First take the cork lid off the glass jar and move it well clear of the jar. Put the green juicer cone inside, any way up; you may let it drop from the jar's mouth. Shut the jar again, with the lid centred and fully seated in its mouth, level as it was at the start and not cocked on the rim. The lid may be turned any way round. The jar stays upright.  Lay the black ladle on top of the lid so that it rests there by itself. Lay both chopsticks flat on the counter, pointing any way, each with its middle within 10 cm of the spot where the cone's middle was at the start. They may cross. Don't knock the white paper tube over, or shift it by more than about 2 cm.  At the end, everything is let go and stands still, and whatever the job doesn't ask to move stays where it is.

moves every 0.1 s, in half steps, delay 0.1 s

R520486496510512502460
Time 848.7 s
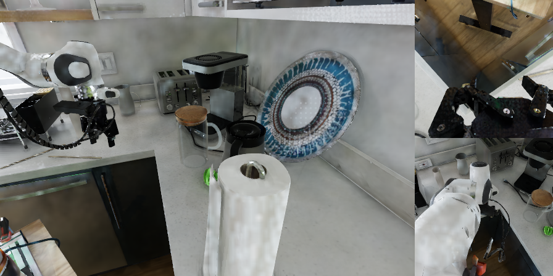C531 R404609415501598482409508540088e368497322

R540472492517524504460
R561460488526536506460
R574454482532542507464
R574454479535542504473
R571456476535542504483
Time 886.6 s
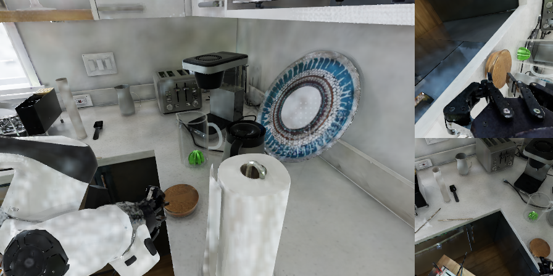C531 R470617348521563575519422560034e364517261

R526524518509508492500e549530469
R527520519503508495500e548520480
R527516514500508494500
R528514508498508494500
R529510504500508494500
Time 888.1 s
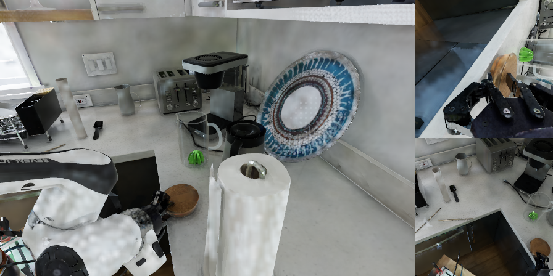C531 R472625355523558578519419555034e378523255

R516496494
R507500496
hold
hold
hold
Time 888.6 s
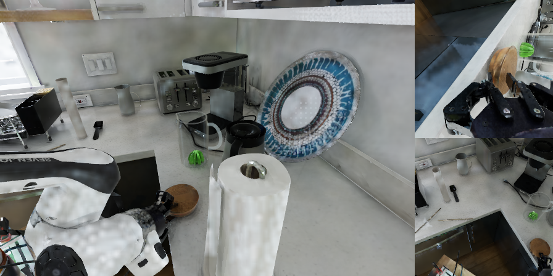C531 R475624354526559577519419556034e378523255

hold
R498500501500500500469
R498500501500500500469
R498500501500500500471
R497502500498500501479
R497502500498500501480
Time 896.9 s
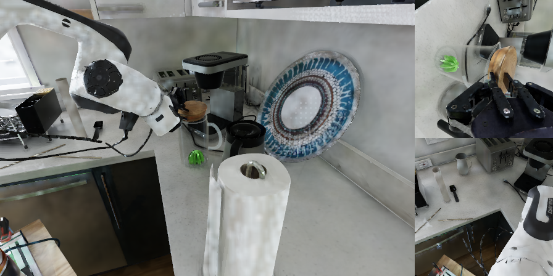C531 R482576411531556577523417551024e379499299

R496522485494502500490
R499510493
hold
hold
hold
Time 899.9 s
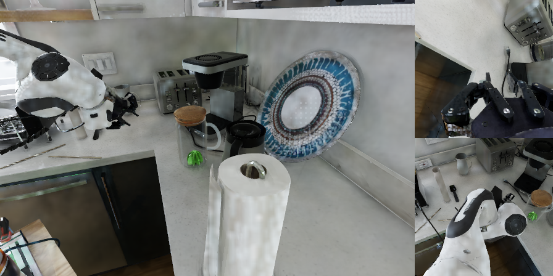C531 R432586426513569571566440546040e362499296

R434516556505510530500
R427518562504512533500
R443510554505512527500
R443510559505512527500
R439512565505514527500
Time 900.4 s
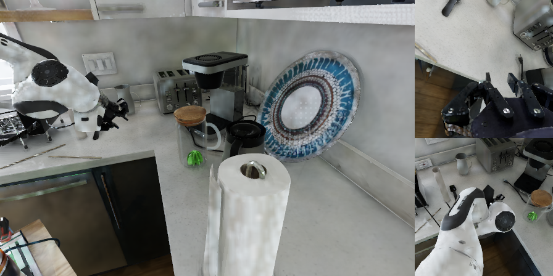C531 R419591431505570571575450544040e364499299

R430514572506514532500
R447508564505512525500
R445512568504512526500
R442514570503512529500
R431518577504514533500
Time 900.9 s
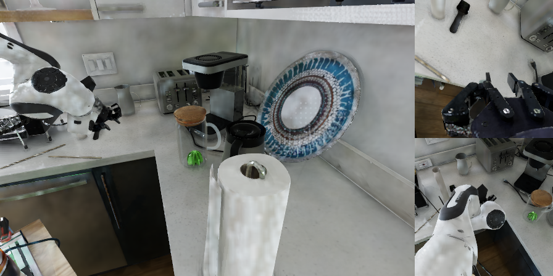C531 R408597438499570571582460540040e367498305

R446510567504512526500
R443514569505512525500
R440516572505512525500
R430522578505512527500
R448514568504508520500
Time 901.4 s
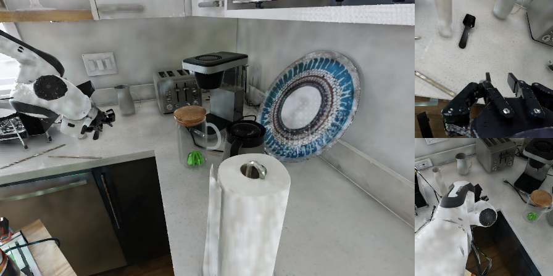C531 R396602444492569572590474535040e368497313

R445518571504508523500
R442520573505510525500
R430524578506510529500
R442516570507508523500
R439518573505506525500
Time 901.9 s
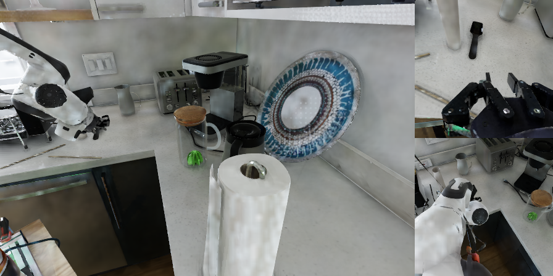C531 R386609451487568572594485530040e369498323

R433520575506508526500
R427520578508508528500
R436516573508506525500
R447516571508506522500
R459512569508504519500
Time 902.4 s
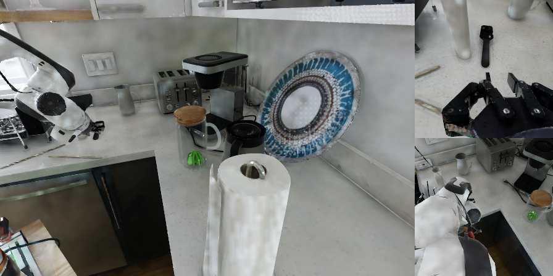C531 R375615457482567572596497526040e369499332

R465508567509504516500
R468506561509504513500
R470502557508504512500
R471498556508504512500
R473494555508502512500
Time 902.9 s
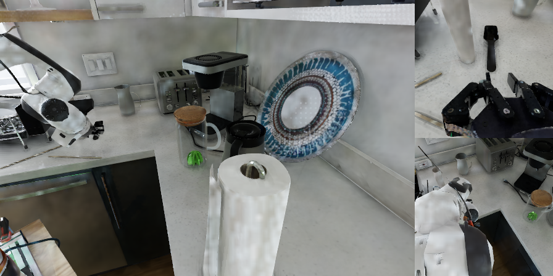C531 R371620461480565573597502525040e370501339

R474494553509502511500
R475494550509504511500
R476492549509504511500
R479488544508502509500
R484486543508502509500
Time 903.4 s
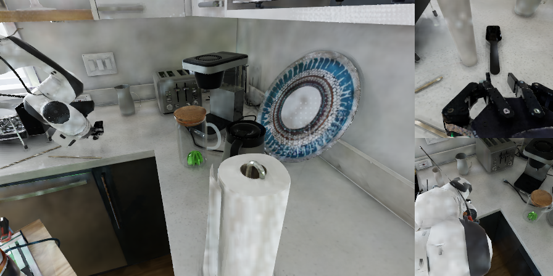C531 R369622463479565573597505524040e370502342

R484482540508502506500
R486482539508502506500
R486482539508502506500
R487482537508502506500
R487486532507502505500
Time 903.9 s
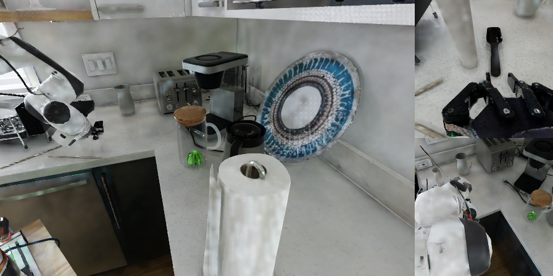C531 R368622465478564574597505524040e370502343

R493492522504502505500
R496498511
hold
hold
hold
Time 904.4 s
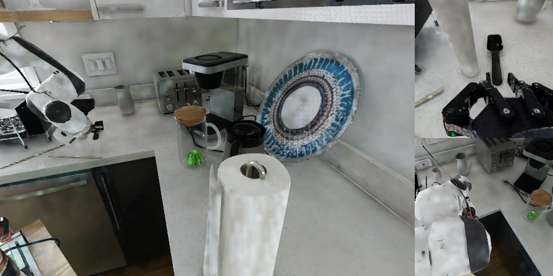C531 R367620469477562576597507523040e370503345

R502498496
R502498496
R502498496
R502498496
R502498496
R502498496
R502498496
R502498496
R502498496
R502498496
R502498496
R500498497
R500496497
R500496497
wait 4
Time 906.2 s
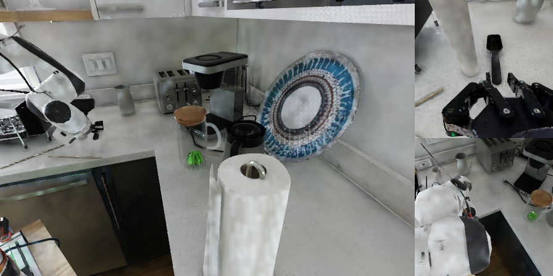C531 R367620468478561576597507523040e370503345

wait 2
R496512520
R494520534
R494522536
R494530545
R493532548
R493534548
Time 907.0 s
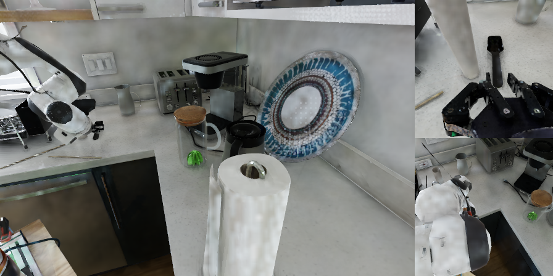C531 R367621470477561576597508523040e370504347

R492530543
R494530539
R494528536
R493526535500498494500
R493526535500498494500
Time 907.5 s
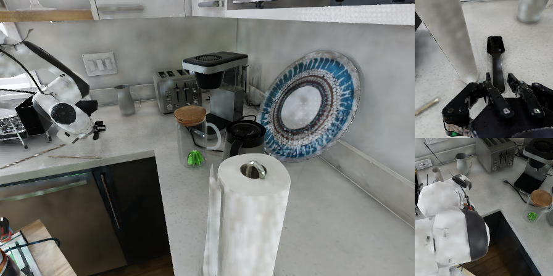C531 R366624475476561576597510522040e371506351

R493528535500498494500
R496524529500498494500
R498522525500498494500
R500518521500498494500
R498514520500498494500
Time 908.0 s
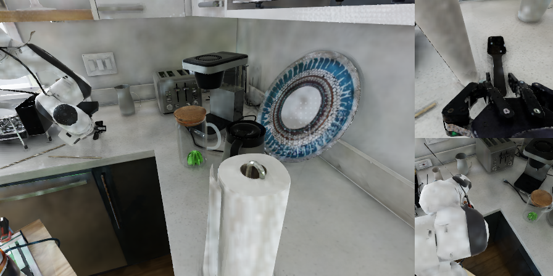C531 R365626477476561576597509523040e371507354

R497514518
R497514518
R499514514
R501512510
R502508506
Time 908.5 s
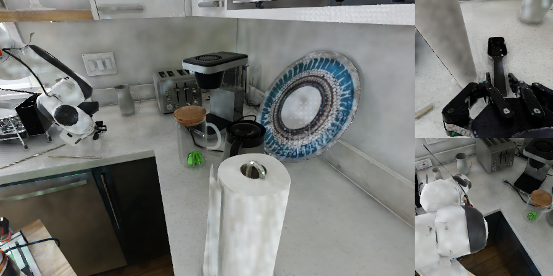C531 R365627479476561576597508524040e371508356

hold
hold
R502496496
R500496494
R500496494
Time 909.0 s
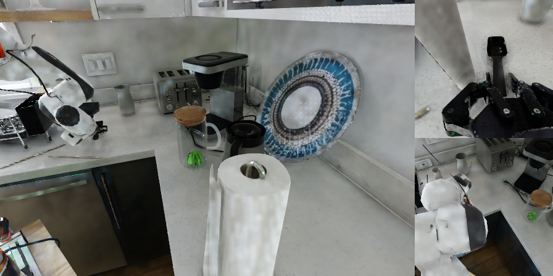C531 R365628480477561576597507524040e371509357

R499496496
R499496496
R500496497
R500496497
R500496497
R500496497
R500496497
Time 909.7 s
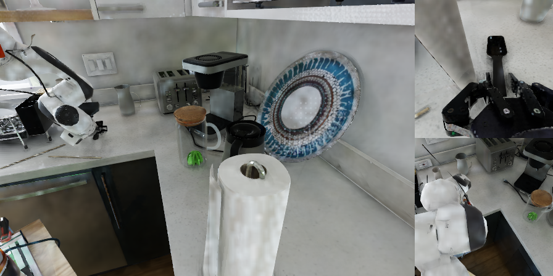C531 R365628480477561576597507524040e371509357

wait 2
R499502496
R499502496
R499502496
R499504498
R498506501
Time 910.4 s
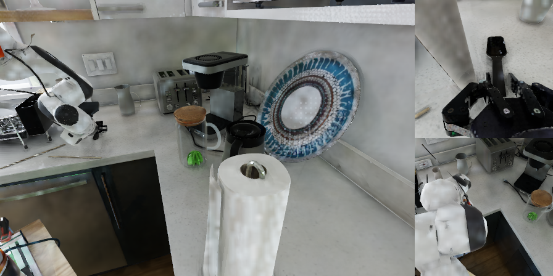C531 R365627479477561576597507524040e371509357

R497504503
R497504503
R497504503
R497504503
R497504503
R497504503
R497504503
R498504504
R498504504
R500504503
R500504503
R500502503
R500500503
R500500506
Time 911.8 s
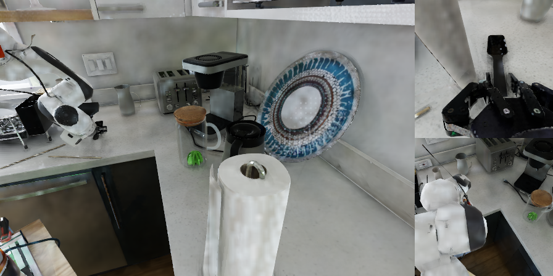C531 R365628479477562575597507523040e371509357

R500498506
R500498506
R500498506
R501498504
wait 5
R500500500500500500461
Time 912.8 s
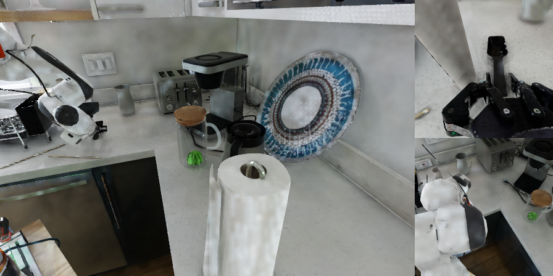C531 R364628480477561576597507524040e371509357

R500500500500500500460
R500500500500500500463
R500500500500500500472
R500500500500500500478
R500500500500500500478
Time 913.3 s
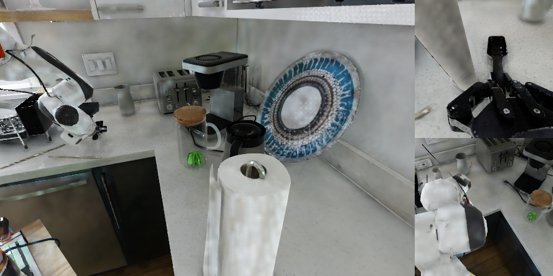C531 R364628480477561576597507524022e371509357

R500500500500500500478
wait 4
R513474497
R526448494
R549420487
R563398478
R548416473
R525446468497504503490
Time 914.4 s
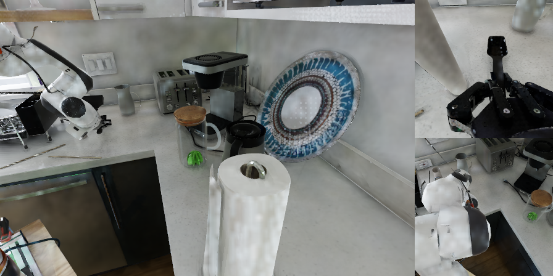C531 R372619482477560576597506525022e372507354

R503476466494504502490
R493494470494502502490
R492500472494502502490
R498498476494504502490
R499494480
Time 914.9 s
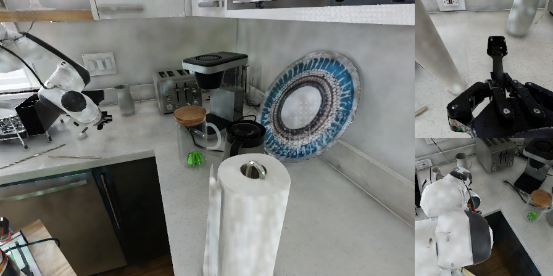C531 R374615480476561576597506525022e372505350

R501490486
R501490492
R502496496
hold
R500504503
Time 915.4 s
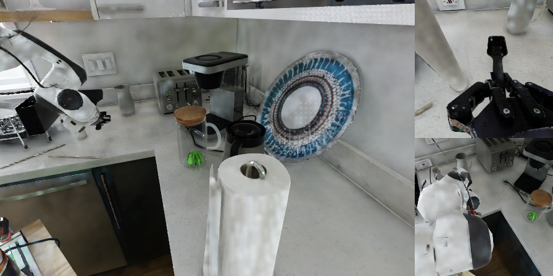C531 R374614477477561576597507523022e372504347

R498504504
R500504506
R500504506
R500504506
R500504506
R500504506
R500504506
R500502506
R500502506
R500500506
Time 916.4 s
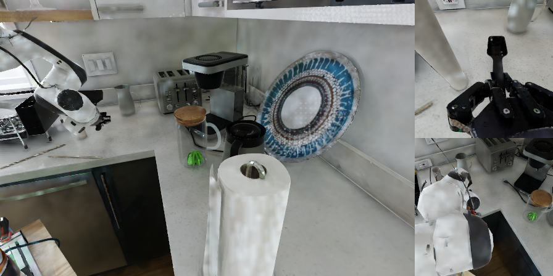C531 R374614477477562575597507523022e372504347

R500498506
R501498504
hold
hold
hold
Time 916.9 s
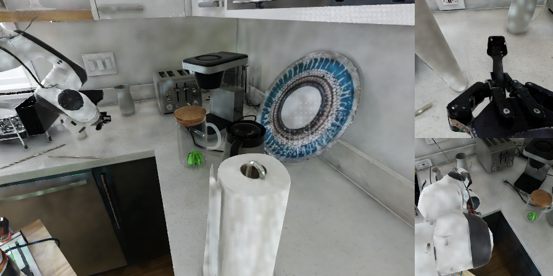C531 R374614478477562575597507523022e372504347

hold
R535474483502506499490
R570446465502514499490
R588432452502518499490
R589426438503520500490
R578430428503518500490
R551452436501512502490
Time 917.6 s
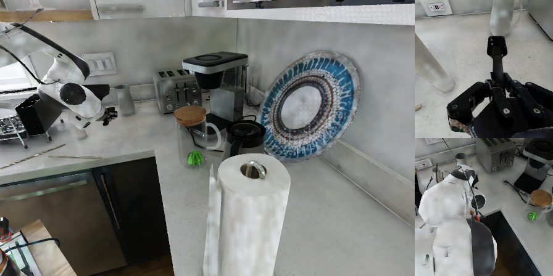C531 R386607475485561578599506515022e373502342

R548458433501512502490
R552460432500514503490
R561456427500516503490
R548462439500512503490
R548460436501512502490
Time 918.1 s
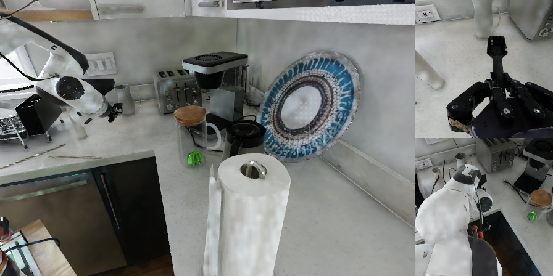C531 R398599468492560579600506506022e372499332

R551458433501514502490
R561456427501516502490
R548464439501512502490
R548462436503512503490
R551462433500514503490
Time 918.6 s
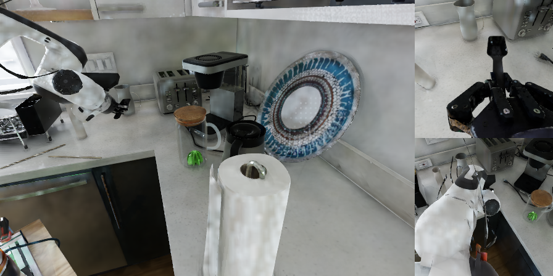C531 R409592460499559580600505498022e371498324

R560460428500516503490
R543468440501514502490
R543466437503514503490
R546466434503514503490
R558464430503516503490
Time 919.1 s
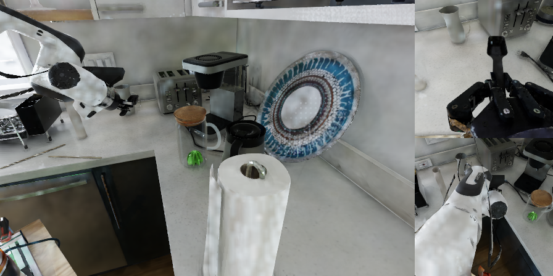C531 R420586453507559581599505488022e370497316

R543470440503512503490
R545470438501512504490
R548470436501512504490
R555466429501516504490
R540476439503512503490
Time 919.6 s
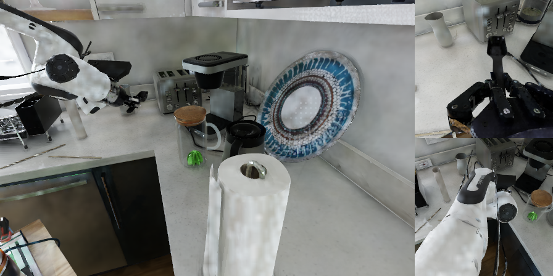C531 R431579445514558580598505480022e368497310

R540474439503512503490
R543474437503512503490
R555470432501514504490
R540478442501512504490
R539480441502512506490
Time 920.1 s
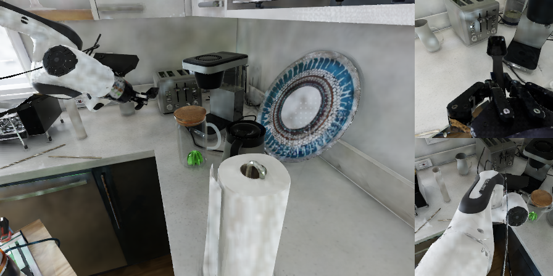C531 R443573437522557579595504470022e366498305

R540480439502512506490
R551478433502512506490
R537484445502508506490
R537486445502508506490
R541486444502510506490
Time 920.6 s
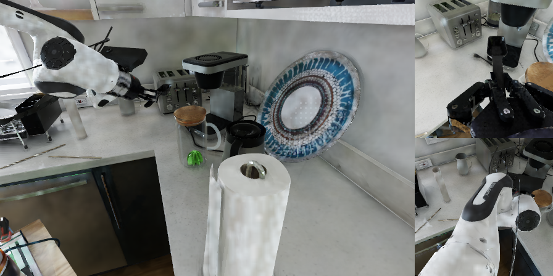C531 R455568428530556577592504461022e363498302

R550484439502512506490
R535490449504508507490
R539494451504508507490
R547498450504508507490
R557500446504510507490
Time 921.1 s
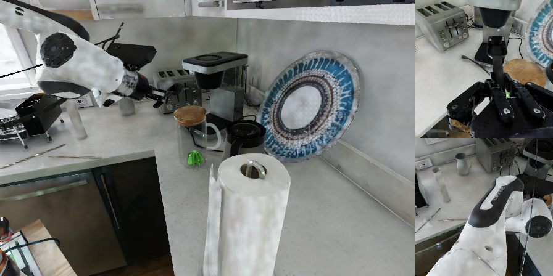C531 R466565419537556574588504453022e362498301

R558506448502510506490
R553514455502508506490
R544518465501506504490
R535520476
R522524486
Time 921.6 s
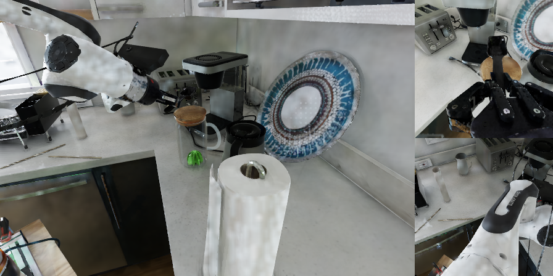C531 R476566410542556571584506446022e363498301

R513528494501498502490
R504528499
R500528503
R500524503
R501522502
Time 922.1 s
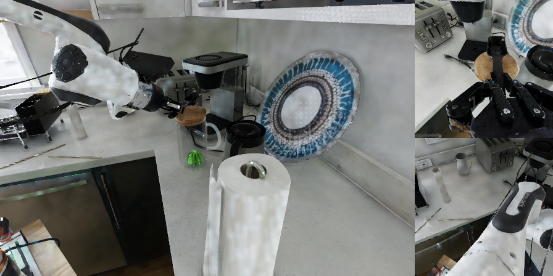C531 R479570408542556571583506445022e366498302

R503522500
R503518500
R503512500
R501508502
R501504502
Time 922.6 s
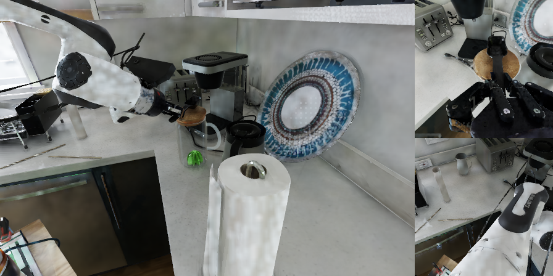C531 R479573408542556571584507446022e368498303

hold
hold
hold
hold
hold
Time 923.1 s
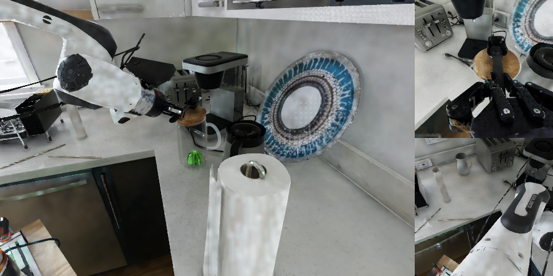C531 R479573409542556572584507446022e368498303

hold
hold
R500496500500502500522
R500494500500502500522
R499466498501502502522
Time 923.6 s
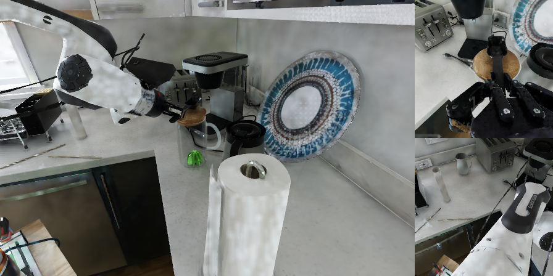C531 R479573409542556572584506446025e368498303

R497438500501500502515
R465438506496488498506
R430448510489476496500
R419470506487474498500
R403494501485472497500
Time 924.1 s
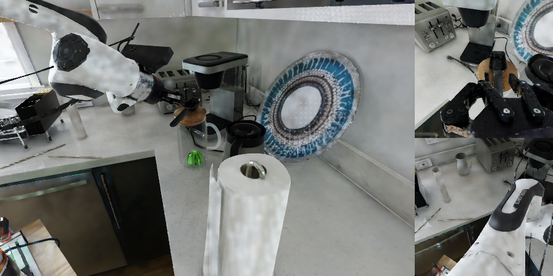C531 R478564411540556573587501451044e365498301

R392512497482468497500
R400520496482472500500
R395524494480470498500
R391528495478468495500
R401528492479472497500
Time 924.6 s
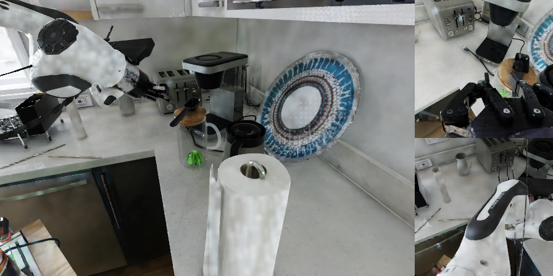C531 R463563415529561574595492469044e358500297

R399532492478470495500
R397536490476468494500
R409536488478470495500
R406540488476468494500
R402544489475466492500
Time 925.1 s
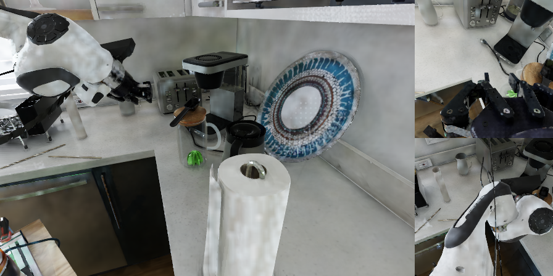C531 R447566419518567572598485489044e353501293

R412542489477470491500
R407546490477468491500
R403550491474466491500
R413546490477468491500
R412550489477468491500
